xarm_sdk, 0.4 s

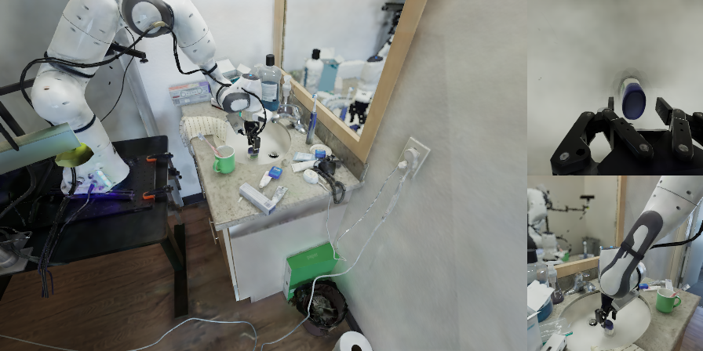R 584 123 -69, -1 0 -100, -12 99 0, 64. Camera 378 -809 658, 20 70 -69, 96 -26 1
arm.set_servo_cartesian([584.3, 123.5, -69.1, -179.8, -0.4, -173.3])
arm.set_gripper_position(624)

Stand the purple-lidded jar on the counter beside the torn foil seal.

arm.set_servo_cartesian([587.0, 124.0, -91.8, -180.1, -0.2, -172.8])
arm.set_gripper_position(621)
